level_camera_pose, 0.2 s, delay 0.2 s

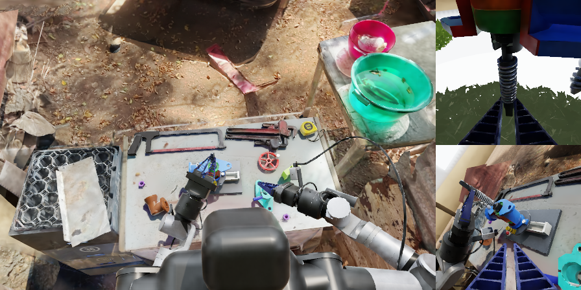R 144 1002 333, -78 33 53, 58 67 45, 12. L -37 958 415, 44 -24 86, -89 0 46, 18. Camera 1204, -1 90 44, 100 2 0
R536751333422533553558567545012 L491740354544476586411500546018

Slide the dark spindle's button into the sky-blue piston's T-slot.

R536751333422533553558568545011 L491740354544475586411499546031
